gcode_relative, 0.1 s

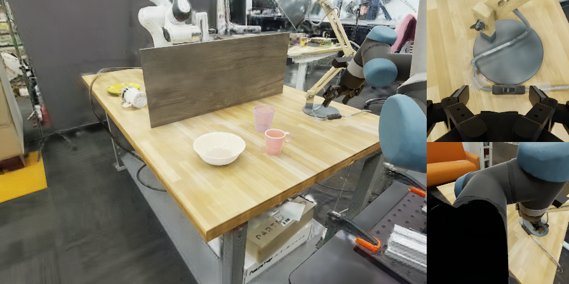R 512 -357 72, 41 -13 -90, -31 -95 0, 84. Camera 26 574 441, 71 -51 -49, -59 -81 -2

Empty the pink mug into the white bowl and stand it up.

G91 G1 X0.1 Y-0.1 Z-0.4 A0.0 B0.0 C0.0 S84.6
